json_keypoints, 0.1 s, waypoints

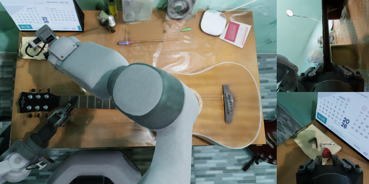R 620 103 49, 40 42 -81, 72 -69 0, 25. L 413 -4 90, 77 -64 -1, -1 1 -100, 20. Camera 299 -193 869, 18 -4 -98, -1 -100 4
{"right": {"points": [571.7, 52.6, 146.9, 603.5, 118.8, 49.5, 635.9, 87.8, 49.2]}, "left": {"points": [320.6, 72.7, 91.2, 412.6, -4.0, 69.8, 412.9, -4.2, 110.1]}}

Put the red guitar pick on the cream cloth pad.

{"right": {"points": [578.5, 70.5, 132.7, 613.1, 136.9, 36.7, 642.9, 108.3, 36.5]}, "left": {"points": [320.0, 72.3, 91.8, 412.5, -3.8, 80.0, 412.8, -3.9, 100.0]}}
